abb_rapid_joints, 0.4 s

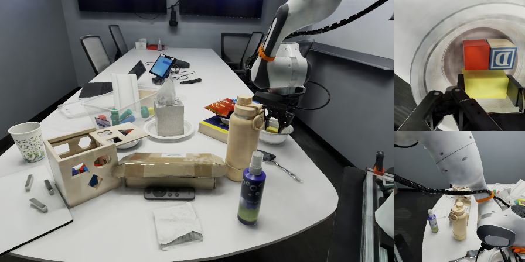R joints -4 31 -30 -131 29 158 42, 417 -336 38, 0 -8 -100, 99 -15 1, 55. Camera 189 568 450, 50 -75 -44, -82 -57 3
MoveAbsJ [-3.7,30.8,-30.0,-130.6,28.9,158.4,41.6], vmax, fine, tool0;
g_MoveTo 54.7;

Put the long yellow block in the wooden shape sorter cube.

MoveAbsJ [3.0,21.1,-38.1,-133.4,19.0,152.4,43.0], vmax, fine, tool0;
g_MoveTo 14.4;
